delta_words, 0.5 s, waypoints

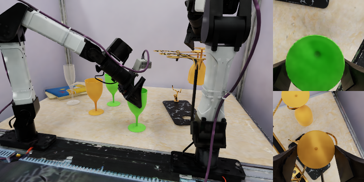R 300 87 857, 48 53 69, 83 -1 -56, 75. L 2 272 682, 72 66 20, 27 0 -96, 85. Camera 403, 0 33 94, 100 0 0

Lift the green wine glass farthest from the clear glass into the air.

R right 31 down 2 away 9 tipaway 2 tipright 1 close 10 L right 4 up 20 away 4 tipright 1 close 15
